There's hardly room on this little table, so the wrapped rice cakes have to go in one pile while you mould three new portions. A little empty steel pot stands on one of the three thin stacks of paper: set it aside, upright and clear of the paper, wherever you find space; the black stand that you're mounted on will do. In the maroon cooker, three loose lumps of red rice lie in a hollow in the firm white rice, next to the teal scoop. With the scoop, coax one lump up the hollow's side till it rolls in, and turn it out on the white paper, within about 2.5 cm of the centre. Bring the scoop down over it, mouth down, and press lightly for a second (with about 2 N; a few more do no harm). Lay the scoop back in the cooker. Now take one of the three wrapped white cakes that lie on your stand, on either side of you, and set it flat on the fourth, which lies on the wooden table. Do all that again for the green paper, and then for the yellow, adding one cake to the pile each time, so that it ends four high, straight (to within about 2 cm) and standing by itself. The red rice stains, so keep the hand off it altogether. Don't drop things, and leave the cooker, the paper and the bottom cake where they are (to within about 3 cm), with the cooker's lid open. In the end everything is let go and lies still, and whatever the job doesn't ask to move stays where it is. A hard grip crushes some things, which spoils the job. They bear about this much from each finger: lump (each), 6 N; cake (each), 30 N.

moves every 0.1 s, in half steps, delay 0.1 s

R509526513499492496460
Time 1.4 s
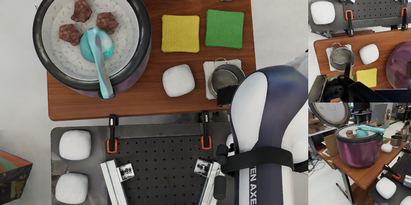C586 R547674263475597495403475500087e523574159

R520550525498484491460
R529572538496476487460
R536586546495472483469
R538592552494470481479
R541588555495468483489
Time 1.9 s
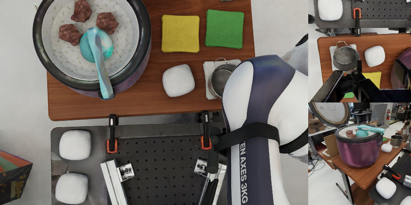C586 R550685266481598491403480489045e523574168

R541584557495468483500
R544582558495468483500
R544580558495468483500
R544582558495468483500
R542582559495468483500
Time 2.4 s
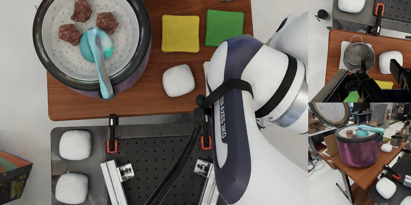C586 R556701274492599486405488472043e523576186

R541582557495468483500
R541584557495470483500
R538580554495470483500
R536572551497474484500
R529558544496478487500
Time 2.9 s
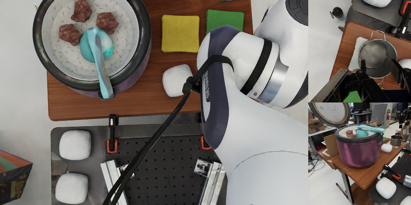C586 R562716281504598482410496457043e523581202

R521548535499484490500
R517538528499488493500
R512532522500490494500
R512526519502492496500
R510522518502492496500
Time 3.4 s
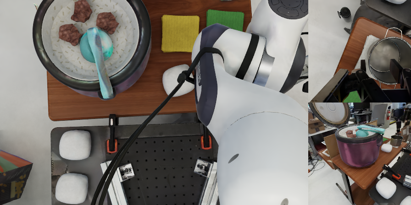C586 R564724285508598481412498452043e523586210

R509520516502494496500
R508520515502494496500
R506520516502494496500
R506518516501494499500
R506512513
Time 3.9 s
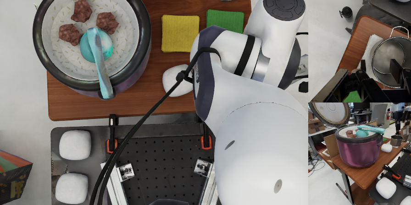C586 R565728285510598481413499451043e523587213

R506506513
R505502512
R505500512
R505500512
R505500512
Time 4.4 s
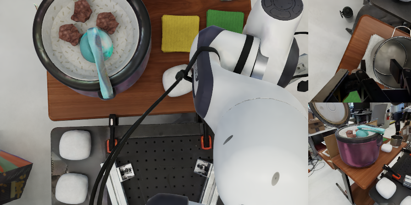C586 R565728286510598481414499450043e523588214

R504500510
R503500506
hold
hold
hold
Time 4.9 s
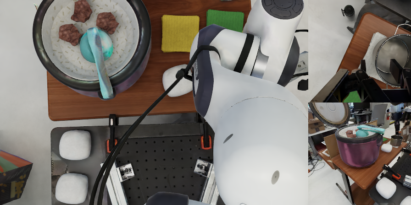C586 R566728287510598482414500449043e523588214

hold
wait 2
R497516500
R494534497
R494546497
R496554496
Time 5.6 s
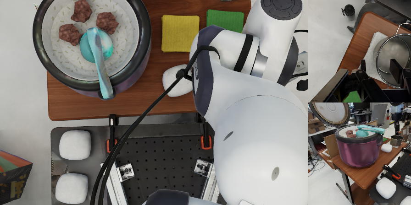C586 R565731287511598482414500448043e523589216

R496550496
R497542497
R497532500
R497524500
R497514503
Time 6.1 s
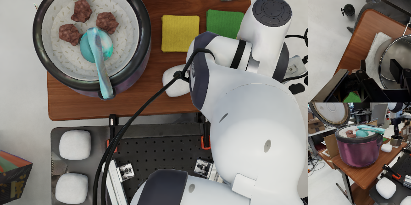C586 R565739286511598482415500448043e523593220

R497506503
R497502503501502501460
R497500503501502501460
R496500501501502501460
R496500501501502501469
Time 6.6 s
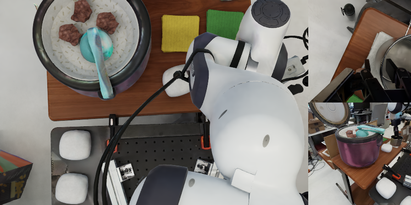C586 R565740286511598482415500448021e523593221

R497500500500502500479
R497500500500502500489
R499500499500500500495
R499500499500500500495
R499500499500500500495
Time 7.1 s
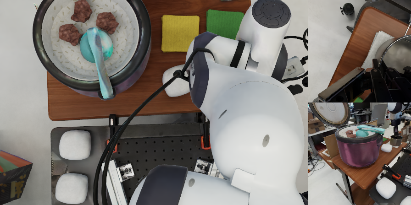C586 R565740287510598482414500449005e523593220

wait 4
R500478500
R500456500
R499434499
R499416496
R499404490
R499400487
R501422483
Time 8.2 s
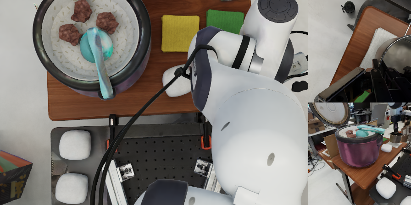C586 R565730289510598484414500449005e523590216

R501446483
R501468480494498497495
R503482479494498497495
R503486479494500497495
R503486479494500497495
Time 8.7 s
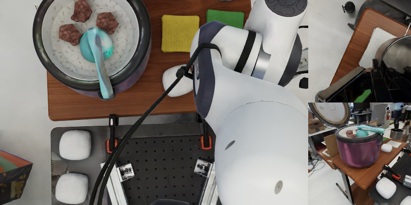C586 R565725289510598484414500449005e523587212

R501486483
R499486487
R498490491
R496494496
hold
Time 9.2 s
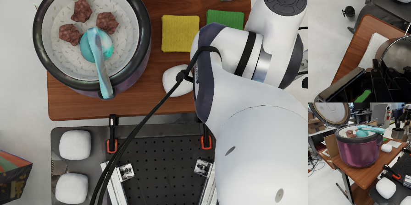C586 R565723286511598482414500449005e522586211

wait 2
R503502503
R503502503
R503502503
R503502503
R503502503
R503502503
R503502503
R484502479
R466504456
R448502434
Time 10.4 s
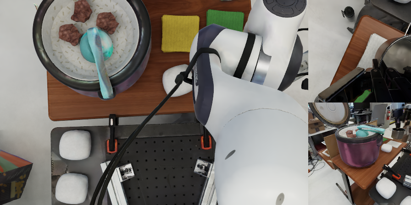C586 R564724284511598481414500449005e522585209

R452498444
R448494439
R447492435506500500495
R440492425506500500495
R451492442507500502495
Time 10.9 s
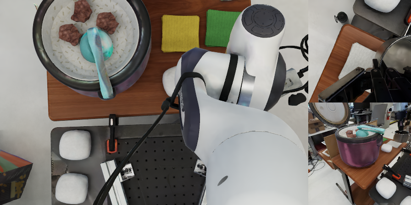C586 R555725273512597479414499449004e521581203

R448492439507500502495
R447492438507500502495
R440492427507500502495
R452492444507500502495
R448490442507500502495
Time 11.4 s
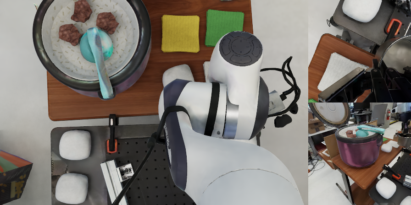C586 R546725261511597479414499449004e520578193

R445490439508500503495
R438492432507500502495
R449492449507500502495
R446492446510500502495
R444492443510500502495
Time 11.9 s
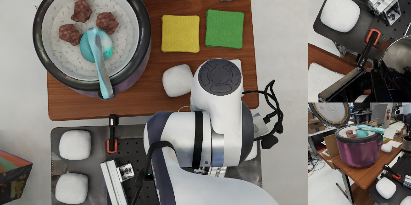C586 R538725250511597479414499449004e521575183

R437492433508500500495
R448492448507500502495
R446500449508500503495
R445510448508500503495
R450516451507500502495
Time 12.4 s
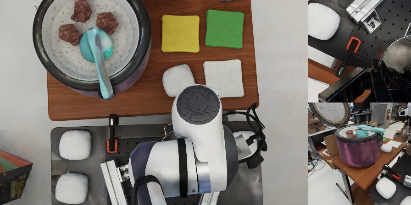C586 R530726239511597479414499449004e521574175

R459536464507500502495
R471548480507500502495
R483548493506500500495
R492552500
R495550507
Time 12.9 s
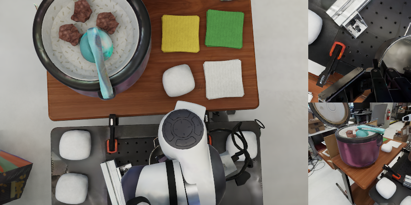C586 R525733232510598481414499449004e520574176

R497548508
R498536510
R499532511
R499526514
R499526517
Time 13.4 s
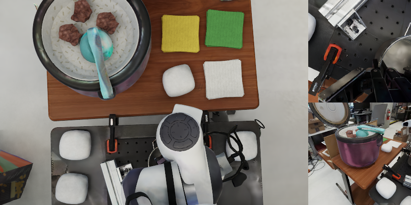C586 R524738231510598481414499449004e519575185

R500520518
R500522518
R500522518
R499524517
R499520517
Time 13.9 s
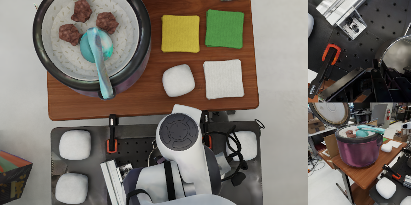C586 R524741231510598481414499449004e518576189

R501516516
R499512517
R499508517
R499506517503500500539
R499506517503500500539
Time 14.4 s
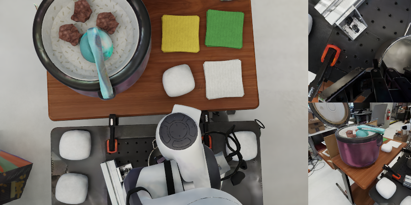C586 R524743232511598481414499449005e518577192

R499506514503500500538
R500506508501500499528
R503504503500500500519
R503502500500500500510
hold
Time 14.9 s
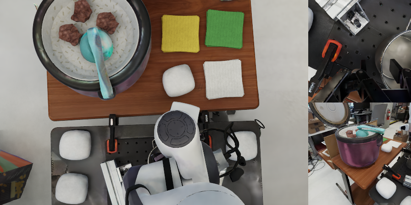C586 R524743234511598482414500449043e517577194

hold
hold
hold
hold
hold
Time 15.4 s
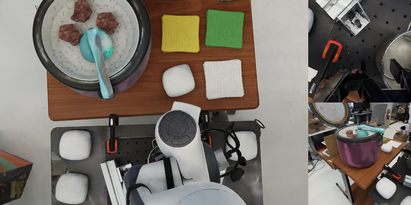C586 R524743234511598482414500449043e518577191

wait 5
R499458499
R499418499
R485380508506502503500
R468354518511506506500
R440348529518510511500
R417354537523512514500
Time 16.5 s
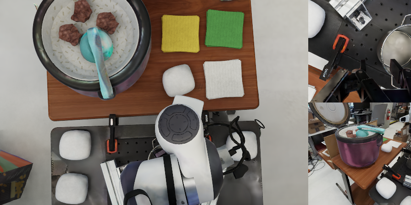C586 R524727239511598486413503450043e520574174

R400364539526512517500
R392372541526512517500
R387380545527516518500
R384386551527516518500
R381394559529518520500
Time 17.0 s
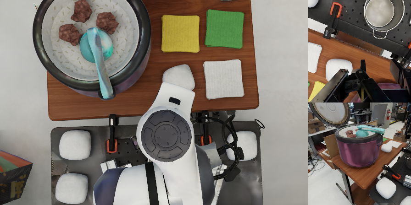C586 R507704251502600507410505457043e524576150

R378402564529518520500
R385422563527518518500
R398444557523516517500
R413464546518514516500
R426476537513510515500
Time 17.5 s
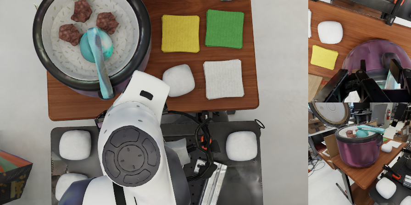C586 R491689263495596526406505466043e525577143

R441486527508508512500
R446498524504508510500
R449506521502506509500
R451512520502506509500
R452514519502506509500
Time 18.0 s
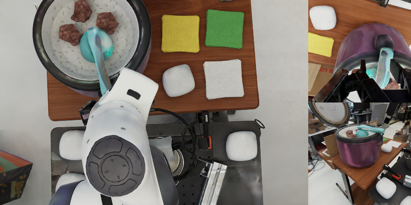C586 R485686268493594534405504469043e524577145

R455514516500506508500
R460514515500506508500
R461512516500504508500
R461512516501504507500
R465510512498504507500
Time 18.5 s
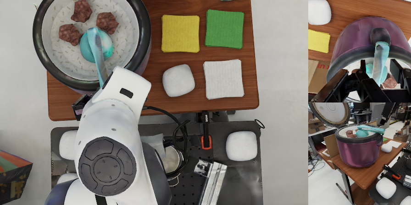C586 R482687270491592537405503470043e522576148

R468510507497504506500
R474508504497504506500
R477508504497504506500
R479508503496502504500
R480508502496502504500
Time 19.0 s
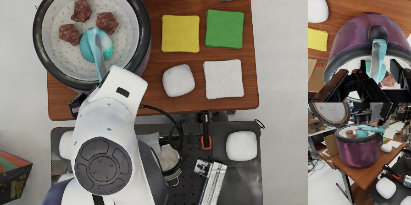C586 R480688271491592538404502471043e521575150

R480506502496502504500
R484504501
R490502501
R496502498
R501500499
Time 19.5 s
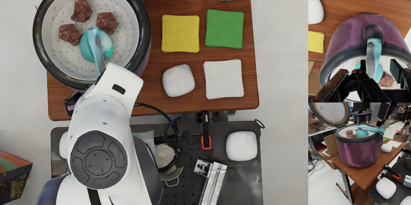C586 R477689271489593536404500472043e521575152

hold
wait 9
R501514499
R503528500
R504530502
R504538502
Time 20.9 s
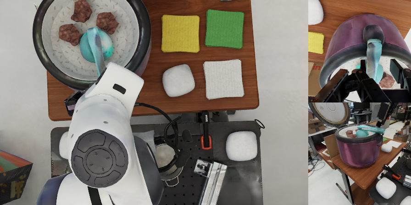C586 R478690271489593536404500472043e520575153

R503542503
R503542503
R504534504
R504530504
R504528504
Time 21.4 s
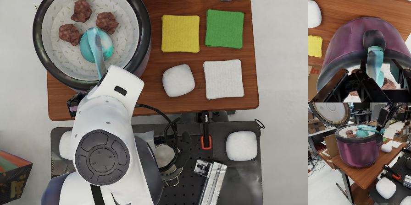C586 R478695271489593535404499472043e519574157

R504528504
R506530503
R507532505
R507526505
R507522505
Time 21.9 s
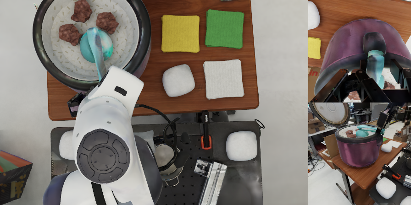C586 R477698271489593535404499472043e518574160

R507516505503500497460
R508512503503500497460
R508512503503500497460
R508512503503500497469
R507512502501500499474
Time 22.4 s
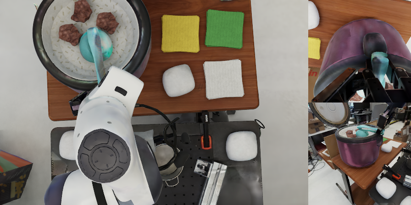C586 R478698271489593536404499471026e518573161

R506512500499502499474
R503512497499502499474
R503512497
R504512496
R503512494
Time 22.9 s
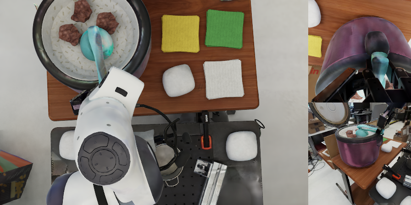C586 R478698272489592538404500472026e517573161

R503512494
R503512494
R503512494
R503512494
R503512494
R503512494
R503512494
R503512494
R503512494
R503512494
R503512494
R503512494
R503512494
R503512494
R497480494493506504490
R495450494490514509490
R486426494486524518490
R475402496486530523490
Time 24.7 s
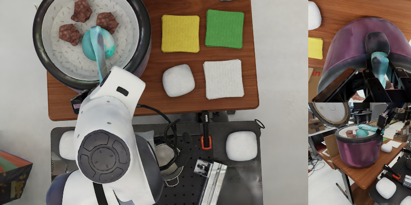C586 R479697272490593535403498478026e518574159

R459400496486534529490
R452408495484538533490
R449424495484540536490
R449436497482540537490
R449444500481540539490
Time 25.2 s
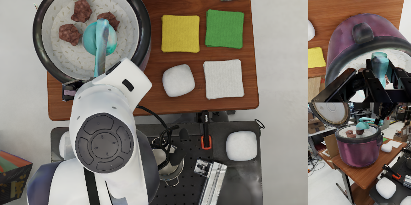C586 R474686273483593531402481504026e520574154

R448446501481540539490
R447444504481540539490
R446444506480540537490
R446446508480540537490
R446446511479540540490
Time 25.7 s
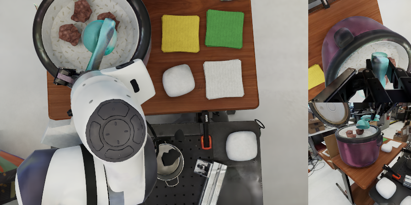C586 R470681275473592529413464533026e521574155

R445446514479540540490
R447448516479538540490
R448448517479538540490
R449448519479538540490
R452448519479538540490
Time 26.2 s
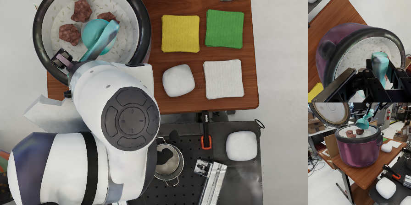C586 R466677278463588529434453559026e521574156

R452446519479538540490
R454446520481538541490
R454446520481538541490
R456446523481538541490
R458446525482538540490
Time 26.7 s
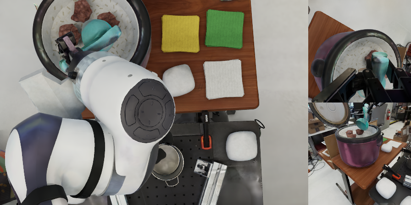C586 R463672282455583532463450578026e521574158

R459448529482540540490
R460448530485540540490
R464450532485540540490
R467450532485540540490
R470450532485540540490
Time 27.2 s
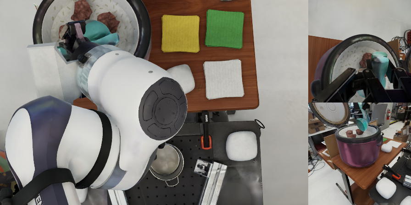C586 R462669286448577536496455589026e521574159

R470450532485540540490
R470456524491528532490
R472456523491526529490
R472458523491526529490
R472456523491524529490
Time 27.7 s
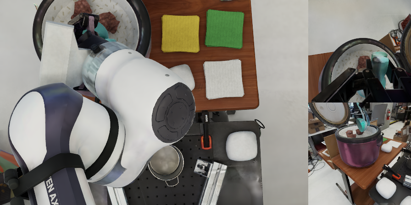C586 R462667290446573542522464590025e520574161

R472456523493526531490
R475456523493528531490
R475458523493526531490
R472460517495516524490
R471460513499508517490
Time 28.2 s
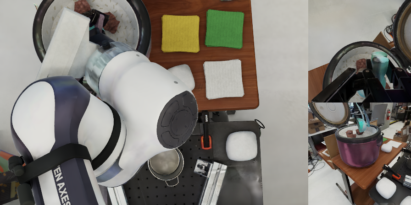C586 R463666293445569548541473587025e520573162

R471462510502504514490
R470462508504500513490
R468462507504500513490
R470464506502498511490
R474468504502498509490
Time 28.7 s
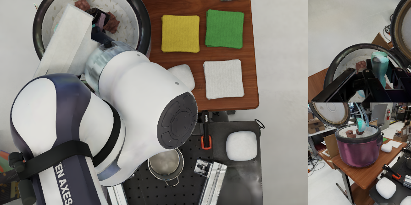C586 R461664294444567549544474586025e520573162

R483478502503498506490
R492488500
R497494497
R502498496
R502500496
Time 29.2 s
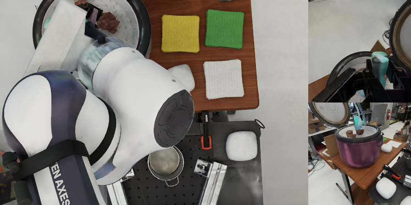C586 R459661295442565549545475586025e521573163

R502500496
R502500496
R502500496
R502500496
R500500494
R500500494
R502500496
R502500496
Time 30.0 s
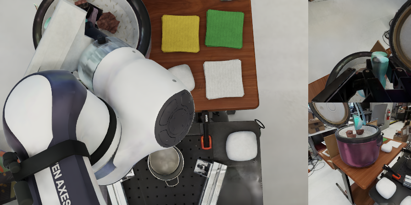C586 R459661295442565549544474586025e521574162

R502502496
R503502497
R503502497
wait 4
R501522501
R500542503497502497490
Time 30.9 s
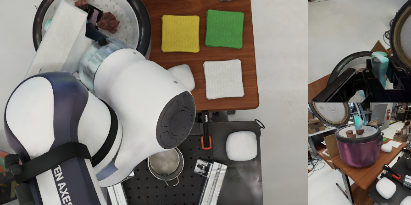C586 R459661294442565549544475586025e521573163

R498562504497502494490
R497574508496504493490
R488572516498502491490
R482564522498502489490
R470546530498500489490
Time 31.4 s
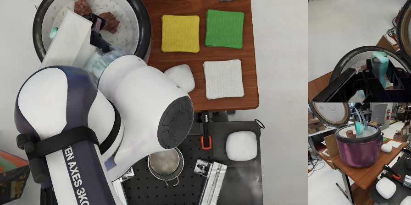C586 R459671292442566547543476587025e519573166

R461526540499498490490
R454514547500496492490
R451510547500496492490
R449512545499494490490
R445512544499494490490
